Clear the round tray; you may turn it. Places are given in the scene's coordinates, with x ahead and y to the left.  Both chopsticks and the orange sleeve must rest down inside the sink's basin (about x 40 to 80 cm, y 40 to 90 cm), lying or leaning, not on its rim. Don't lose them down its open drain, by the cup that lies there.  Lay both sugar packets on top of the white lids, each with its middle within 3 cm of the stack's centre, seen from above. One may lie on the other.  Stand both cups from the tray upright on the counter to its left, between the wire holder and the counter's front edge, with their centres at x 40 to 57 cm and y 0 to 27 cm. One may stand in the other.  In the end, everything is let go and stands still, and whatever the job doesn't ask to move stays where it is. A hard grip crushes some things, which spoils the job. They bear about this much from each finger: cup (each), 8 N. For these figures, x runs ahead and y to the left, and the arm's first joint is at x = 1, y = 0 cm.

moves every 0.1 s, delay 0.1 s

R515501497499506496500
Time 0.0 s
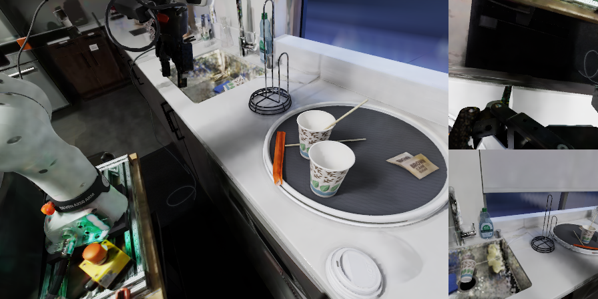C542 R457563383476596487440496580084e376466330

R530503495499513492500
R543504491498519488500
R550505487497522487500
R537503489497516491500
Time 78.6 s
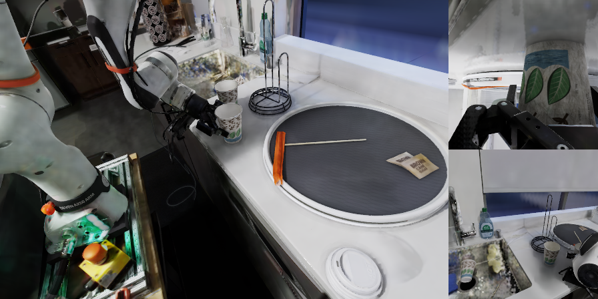C542 R492613394580547462542502591076e424476364

R505496502501498496500
R504495502501498496500
R504495501501499496500
R503496501500499496500
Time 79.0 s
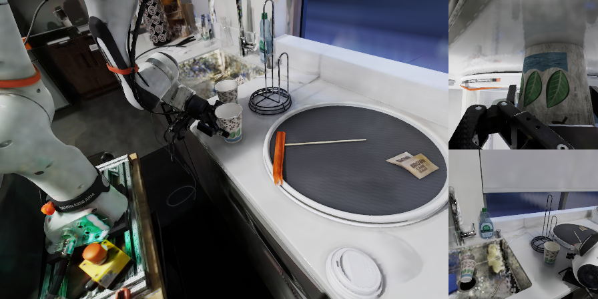C542 R492613394581546463541501591076e424477364

R501497500500499497500
hold
hold
R499500498
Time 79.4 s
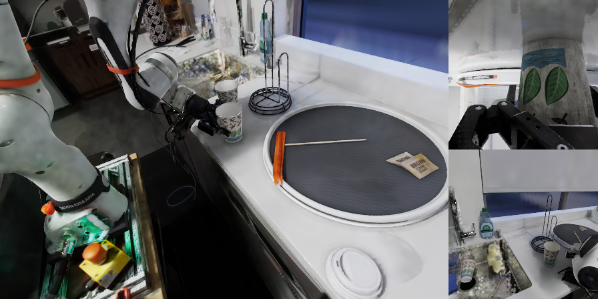C542 R493612395582544464540500592076e424477365

R499500498
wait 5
R500500500500500500508
R500500500500500500508
R500500500500500500506
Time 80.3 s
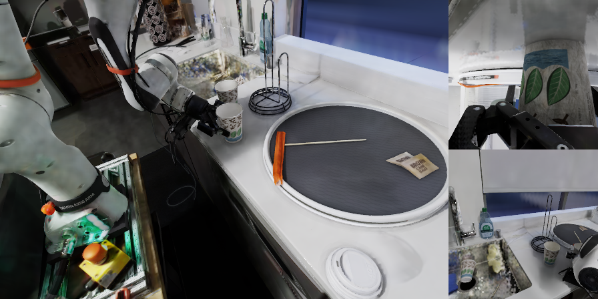C542 R493612394582544464540500592081e424477365

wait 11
R493500503
R486500506
R476498511
R468497513
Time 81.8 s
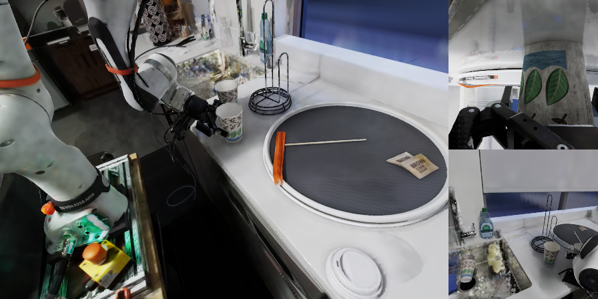C542 R491612395583544465539500592084e424477365

R464486514
R463476513
R473453508
R482432503
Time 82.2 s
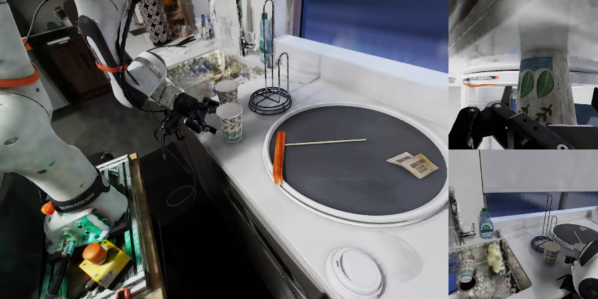C542 R482610400582544465539499592084e419475366

R491421499
R494418497
R497431493503503503500
R499444490506507505500
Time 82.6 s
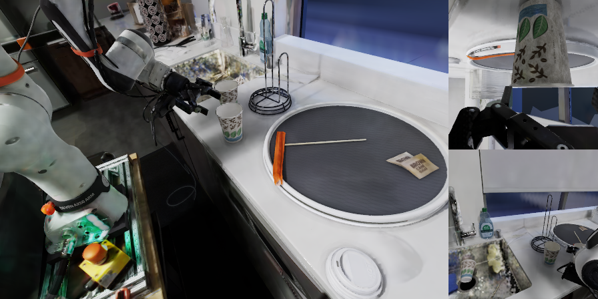C542 R480591402582543463542499591084e402468357

R503465487511511508500
R508481485514514510500
R512493485516516511500
R514499486517517511500
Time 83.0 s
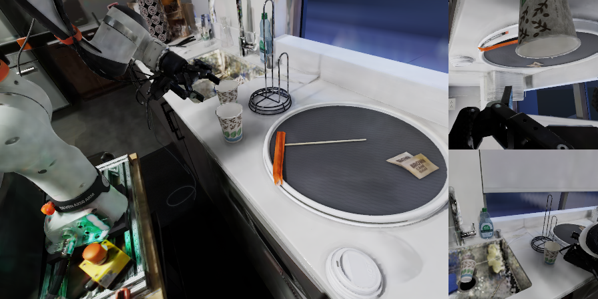C542 R481580398576551459552491585084e389465349

R516501489517518511460
R517501491518518512460
R517500492518518512462
R518499493518517511473
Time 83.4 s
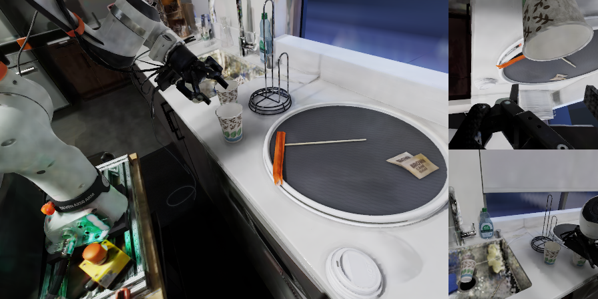C542 R485581392562564455569484571066e389465347

R518499493518517511483
R518499494519517510493
R518499494519517510500
R519499494519517510500
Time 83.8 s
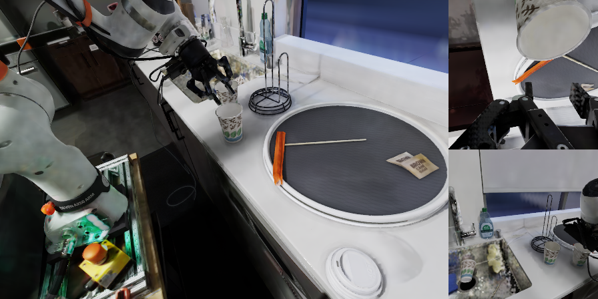C542 R490582388547577456583480552043e391465345

R519499494519517510500
R520499495519517510500
R521500496519517510500
R522501496519517510500
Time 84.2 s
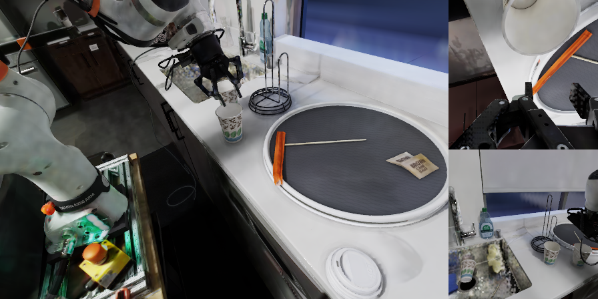C542 R494582384532587462593480531043e393465344

R523501497520517509500
R523501497520517509500
R524501496519517509500
R524501496519517509500
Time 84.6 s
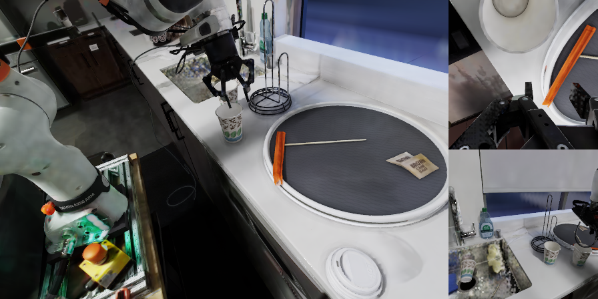C542 R498582380517595474598485509043e396465343

R526502495519517508500
R527504494519517508500
R531510491518516507500
R534517488516514506500
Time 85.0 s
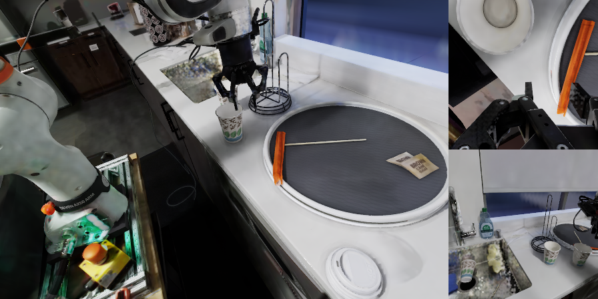C542 R502583377506599486599492491043e400465342

R537524485512509504500
R537529484508504502500
R535528486505501501500
R531526489504500500500
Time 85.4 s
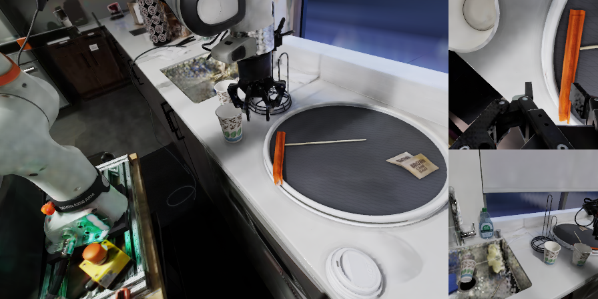C542 R510591370500600497598499478043e409467343

R528521492503500500500
R526516494503500500500
R524512495503500499500
R522509496503500499500
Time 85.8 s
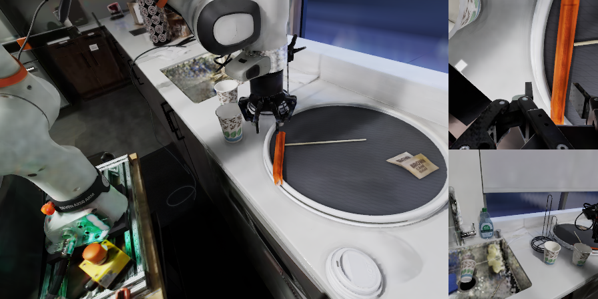C542 R515598366499600497597500478043e417469344

R519507497503500499500
R518506498503499499500
R517505498503499499500
R517505498503499499500
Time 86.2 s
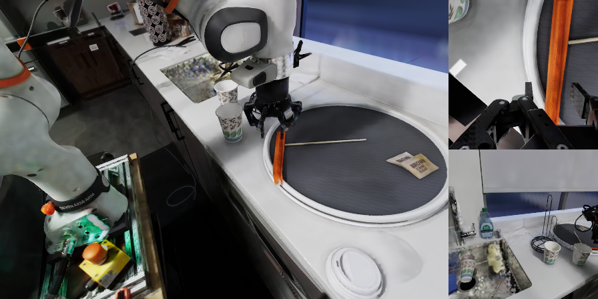C542 R517601364499600497597500478043e421471344

R517505497503500499500
R515503498503500499500
R514501500503500499500
R513499501504500498500
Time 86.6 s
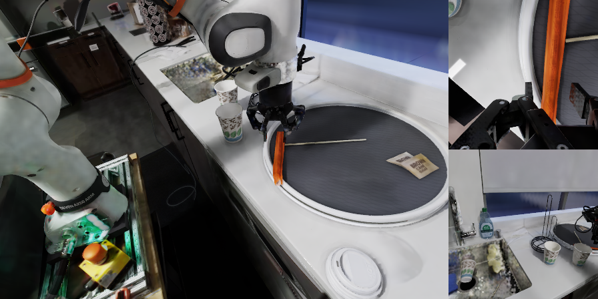C542 R518603363499600497597501478043e423472345

R512498502504500498500
R511498502503500499500
R510498502503499499500
R509499502
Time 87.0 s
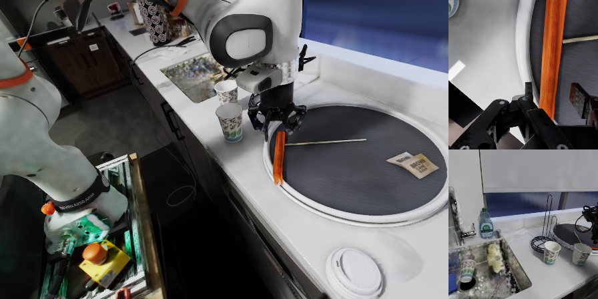C542 R519603363499600498597500478043e423472345

R507500501
R504500501
hold
hold
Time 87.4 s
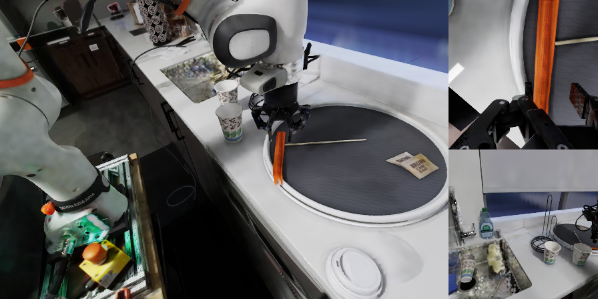C542 R522603363500600500598500478043e424472344

R499500502
R498500501
hold
hold
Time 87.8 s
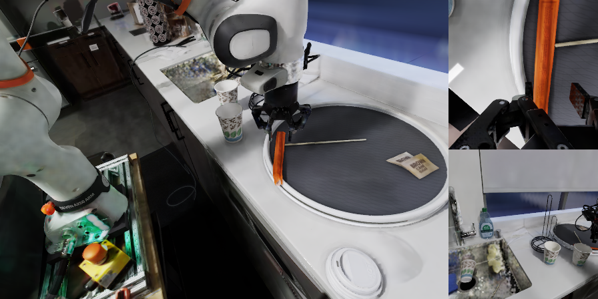C542 R522603364500600500598500479043e425473345

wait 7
R501512502
R502522503
R504528504
R505530504
